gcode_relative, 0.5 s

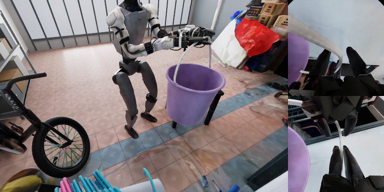R 409 43 956, 91 37 17, -6 -29 96, 8. L 434 82 963, 86 -52 -1, 2 2 100, 40. Camera 618 -656 1147, -49 61 -62, 77 63 0

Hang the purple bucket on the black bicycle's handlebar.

T1 G91 G1 X1.5 Y-31.0 Z-0.4 A0.3 B0.0 C-4.1 S0.0
T2 G91 G1 X-38.7 Y26.4 Z-3.8 A2.6 B-1.8 C0.1 S50.4
